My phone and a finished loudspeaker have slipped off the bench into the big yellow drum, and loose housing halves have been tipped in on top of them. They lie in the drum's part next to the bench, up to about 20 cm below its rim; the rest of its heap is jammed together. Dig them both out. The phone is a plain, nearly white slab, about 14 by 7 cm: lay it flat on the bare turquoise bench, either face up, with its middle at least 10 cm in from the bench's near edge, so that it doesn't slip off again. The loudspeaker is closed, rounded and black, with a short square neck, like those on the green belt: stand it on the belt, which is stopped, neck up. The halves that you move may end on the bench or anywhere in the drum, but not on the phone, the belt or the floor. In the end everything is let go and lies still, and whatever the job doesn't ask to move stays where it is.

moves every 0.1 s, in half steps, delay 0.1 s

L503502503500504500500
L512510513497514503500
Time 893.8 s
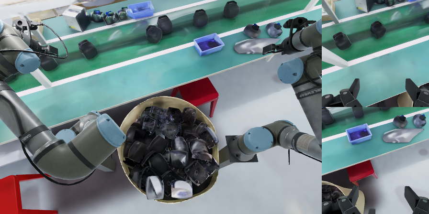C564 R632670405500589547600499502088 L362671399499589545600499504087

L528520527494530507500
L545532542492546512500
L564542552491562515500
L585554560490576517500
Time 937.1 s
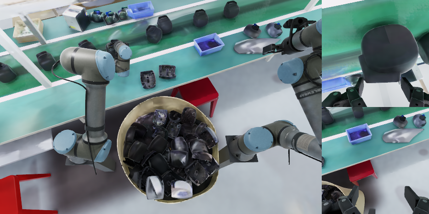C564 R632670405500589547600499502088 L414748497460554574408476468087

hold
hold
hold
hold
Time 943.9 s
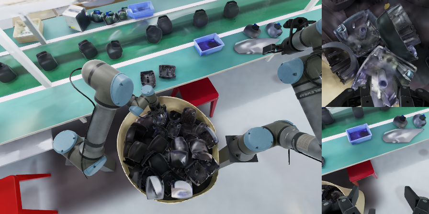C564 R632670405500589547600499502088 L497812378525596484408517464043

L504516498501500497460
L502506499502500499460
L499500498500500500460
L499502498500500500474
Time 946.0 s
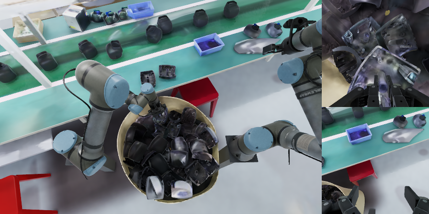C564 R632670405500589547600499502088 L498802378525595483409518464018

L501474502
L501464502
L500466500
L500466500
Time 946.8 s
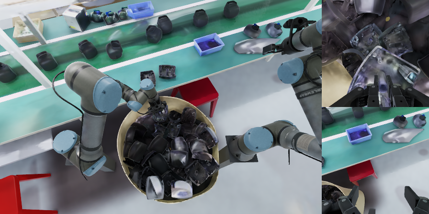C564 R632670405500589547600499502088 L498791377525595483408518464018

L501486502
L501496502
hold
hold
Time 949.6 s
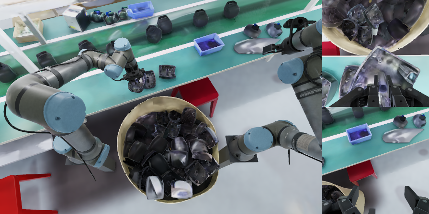C564 R632670405500589547600499502088 L451748413506600498407505465018

L424550531504498516490
L481514508
hold
hold
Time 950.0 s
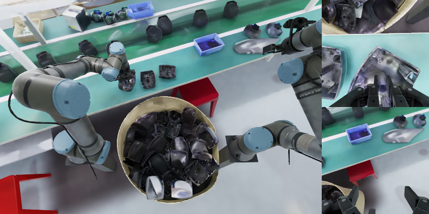C564 R632670405500589547600499502088 L442754417500600500407500464018

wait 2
L500512500
L500524500
L499534498499502498490
L499536498
L499526498
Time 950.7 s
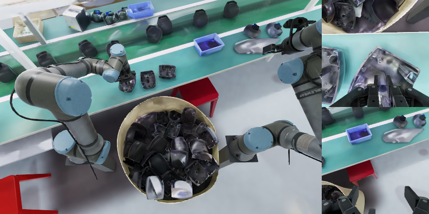C564 R632670405500589547600499502088 L442759417500600500406500465018

L497514499500500500524
L497504499500500500524
L497502499500500500524
L500502500500500500515
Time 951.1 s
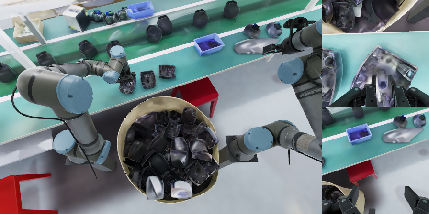C564 R632670405500589547600499502088 L441761417500600500406500465039

hold
hold
hold
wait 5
L499488498500500500511
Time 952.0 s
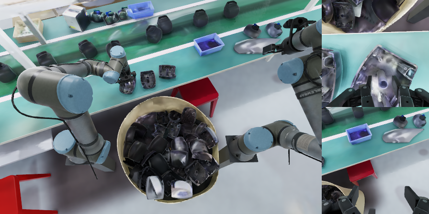C564 R632670405500589547600499502088 L441761417500600500406500465042

L501476497499500498511
L501464497497500499510
L503462501
L501462502
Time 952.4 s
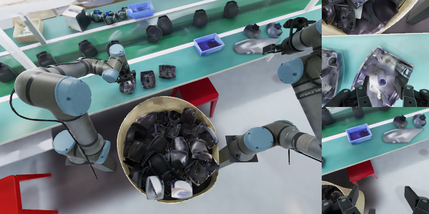C564 R632670405500589547600499502088 L442756417501600498406500465052

L500464500
L500472500
L503474497492500497536
L504472494487500494536
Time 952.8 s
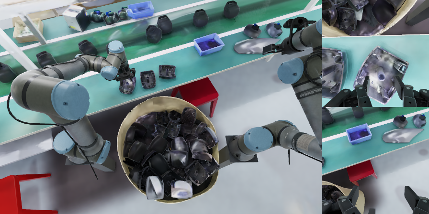C564 R632670405500589547600499502088 L442752416501600497406500465053

L505464491482500492535
L504466490484500493522
L504476494490500496509
L502488499
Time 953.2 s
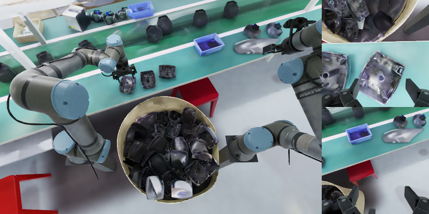C564 R632670405500589547600499502088 L442746414505599487406500465087

L501496502
L501496502
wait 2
L511502495501504497500
L537512479500518494500
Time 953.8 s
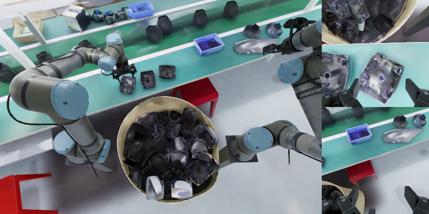C564 R632670405500589547600499502088 L443746414505599487406500465087

L572528454499538487500
L605542425500558483500
L629554398499572477500
L641558374500584474500
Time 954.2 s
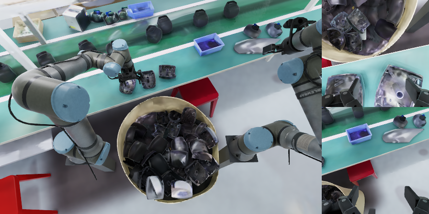C564 R632670405500589547600499502088 L459752403511598484401510496087

L639560353499590470500
L631558339501590470500
L614552335499586470500
L595546341499578472500
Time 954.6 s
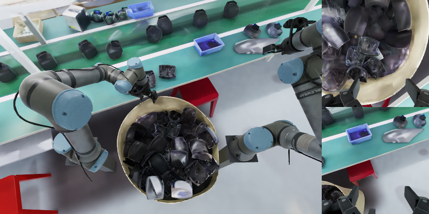C564 R632670405500589547600499502088 L481761379518596477413526543087

L572536359499568477500
L551528386501552480500
L531518427501534487500
L512510465500514494500
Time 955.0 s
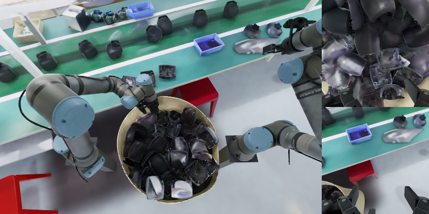C564 R632670405500589547600499502088 L494767354521593469444537574087

L501504491
hold
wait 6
L502518504498498501500
L502566514496490500500
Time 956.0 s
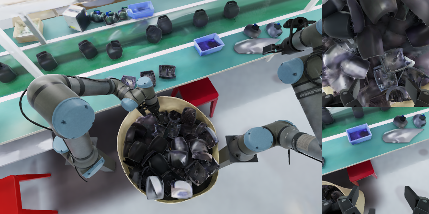C564 R632670405500589547600499502088 L495768353521593468445538574087

L499626524491480499500
L490670523487472499500
L483678511485470500500
L476654499487474499500
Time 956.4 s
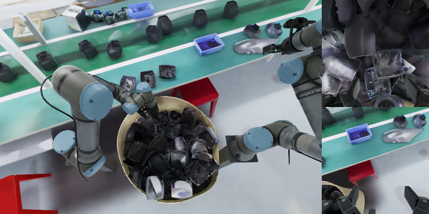C564 R632670405500589547600499502088 L493795357526590465435543562087

L480602493491482499500
L489546494497492499500
L499512498
hold
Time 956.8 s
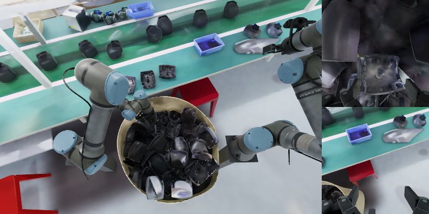C564 R632670405500589547600499502088 L491807355530589464430546556087

hold
hold
hold
L504510498499500498460
L509520494498500494460
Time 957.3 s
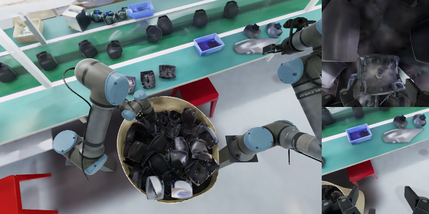C564 R632670405500589547600499502088 L491808356530589465431545556087

L511530491495498493460
L511530491496498491472
L511530491497498493488
L506520493498500494500
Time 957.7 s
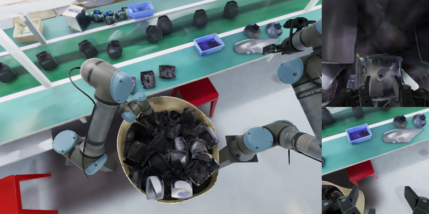C564 R632670405500589547600499502088 L493813354534586463432550554043

L508520493
L510520492
L513528488
L512526487
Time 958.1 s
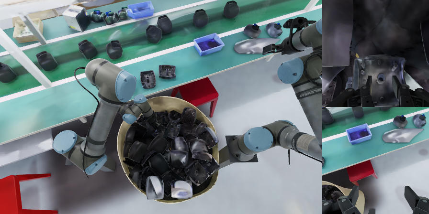C564 R632670405500589547600499502088 L495817352535586462433551554042

L507518491
L505508496500500500460
L500502500500500500460
L500500500500500500460
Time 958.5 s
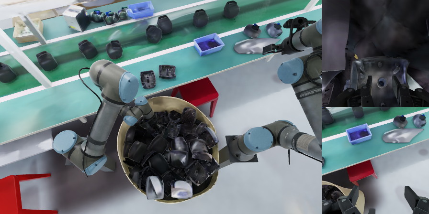C564 R632670405500589547600499502088 L496819351535586462433551554026

L500500500500500500474
L500500500500500500481
L500500500500500500481
L500500500500500500481
